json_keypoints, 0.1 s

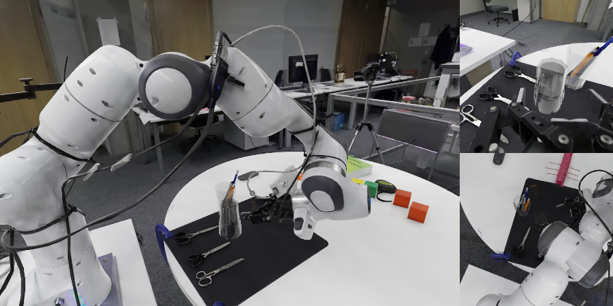R 486 -4 124, -47 80 -36, 87 50 -1, 87. Camera 132 -586 579, 42 83 -37, 89 -46 -3
{"arm": {"points": [542.1, -100.5, 167.7, 439.6, -30.8, 124.7, 531.8, 22.7, 123.7]}}

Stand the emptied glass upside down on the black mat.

{"arm": {"points": [543.6, -100.0, 167.5, 441.4, -29.9, 124.1, 533.8, 23.6, 124.2]}}
